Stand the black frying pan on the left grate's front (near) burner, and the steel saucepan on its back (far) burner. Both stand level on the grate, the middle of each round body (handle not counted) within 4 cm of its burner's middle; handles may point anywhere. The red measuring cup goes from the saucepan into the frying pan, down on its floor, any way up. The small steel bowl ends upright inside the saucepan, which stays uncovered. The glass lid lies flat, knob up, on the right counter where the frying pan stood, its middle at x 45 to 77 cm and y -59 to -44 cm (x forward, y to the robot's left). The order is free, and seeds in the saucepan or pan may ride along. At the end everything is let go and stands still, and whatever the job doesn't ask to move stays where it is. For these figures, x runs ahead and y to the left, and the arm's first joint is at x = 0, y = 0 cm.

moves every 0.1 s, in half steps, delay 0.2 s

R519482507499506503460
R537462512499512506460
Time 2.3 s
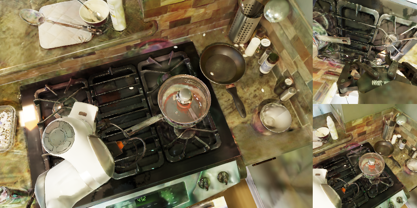C568 R449713309495596529414510450087e507605197

R567434520498522508460
R589408525498530511463
R593404524496532512473
R587408519496528512483
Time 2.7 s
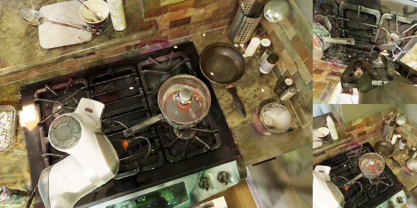C568 R458706313494596529409507459048e509606193

R581424513496526512493
R577434514496524512500
R578442515496522512500
R579446517496522512500
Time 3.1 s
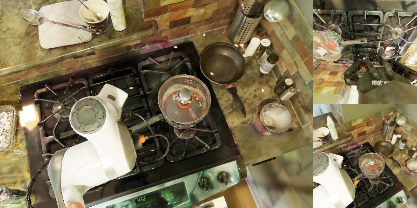C568 R469697316494595529404502472036e511607188

R582452518495522511500
R583454519495522511500
R584460518495522511500
R585464520496522512500
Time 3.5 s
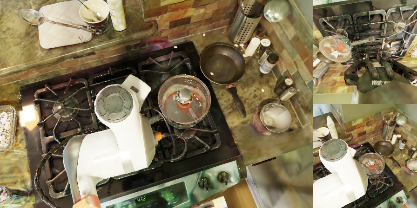C568 R482691320493595529401497484036e512608186

R587470521496522512500
R585474523496520512500
R586480524496520512500
R585486527493520512500
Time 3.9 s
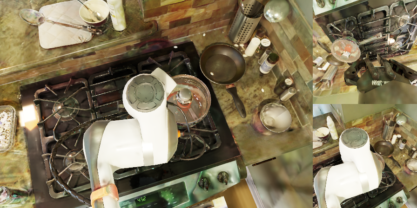C568 R495686323492595530400492497036e511608187

R587490529493520512500
R586494531493520512500
R587494533493520512500
R587496533493520512500
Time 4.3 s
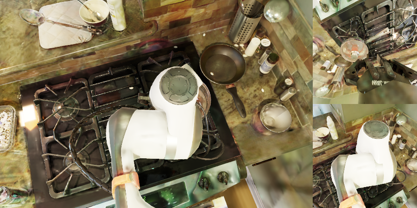C568 R509685327491595530401488509036e511607189

R588496535495520511500
R590496534495520511500
R590496534495520511500
R591494535496518512500
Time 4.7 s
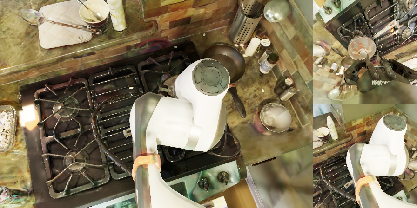C568 R522685331490595530404483521036e511605195

R589496536494518513500
R589496536494520513500
R589498536493520512500
R589500536495520511500
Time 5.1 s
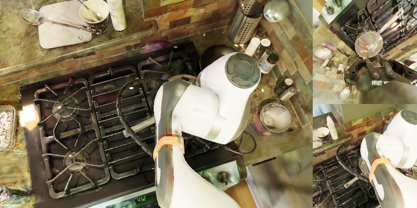C568 R536685335489594531408479532036e512604202

R589506536495520511500
R591510535496520512500
R591514535494520513500
R592518537494522513500
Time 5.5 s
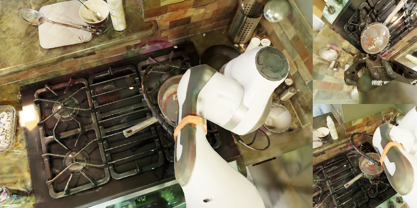C568 R549686339488594531414475544036e513603210

R591522538495522511500
R589526539495522511500
R586532539496522512500
R586536539496522512500
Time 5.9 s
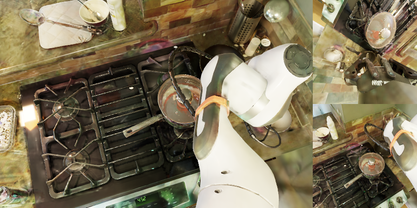C568 R564690344487594532423471556036e515604222

R585542537496522512500
R582544536496522512500
R579550536496520512500
R578552537496520512500
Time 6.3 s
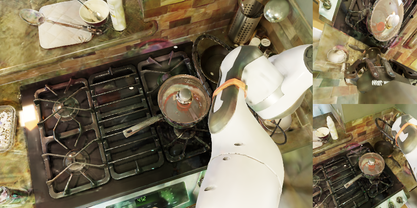C568 R574696347487594532431468565036e516606232

R577556535496520512500
R574560535496522512500
R571564534498520511500
R567566532498520511500
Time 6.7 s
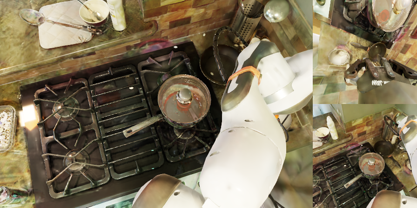C568 R586706351486593533443465575036e519610245

R548546525498514508500
R543542524497512507500
R536536524500510507500
R533532524500512507500
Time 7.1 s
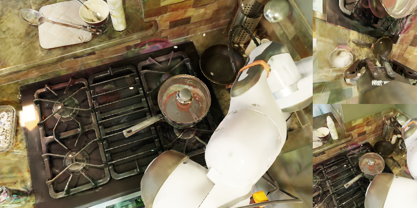C568 R593715353486594532451465580036e522615253

R528526520500510507500
R522522519500508507500
R519518518502508506500
R515516519502508506500
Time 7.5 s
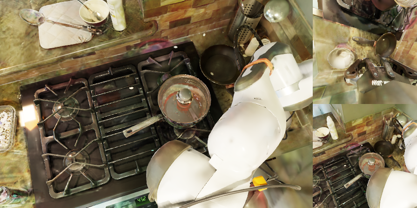C568 R597720355486594532455465582036e524618258

R514514517502508506500
R513512516502508506500
R513512516502508506500
R513512516502508506500
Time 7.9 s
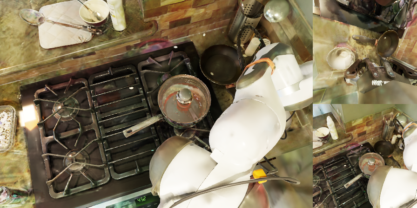C568 R599722355486593533457464583036e525620260

R510508515502506506500
R507504514502504506500
R504500514503504505500
R502496513503502505500
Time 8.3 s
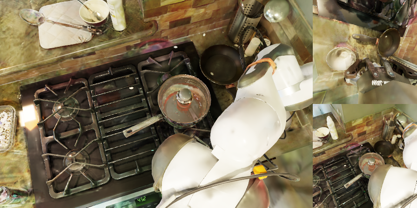C568 R600724356486593533459464584036e526621261

R499496513
R501494512
R501496509
R501498504
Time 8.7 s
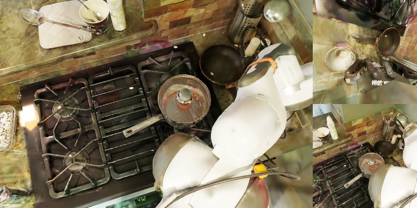C568 R600724357485593534460463584036e526621262

hold
hold
hold
hold
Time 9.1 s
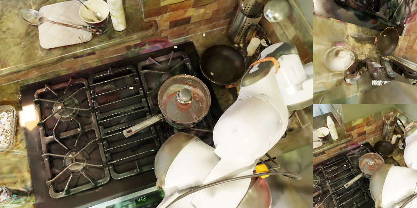C568 R601724357484593534461462584036e527622262

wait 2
R493516514501494502500
R484534530504486502500
R478554546505478504500
R479566555507472503500
R481572558508470502500
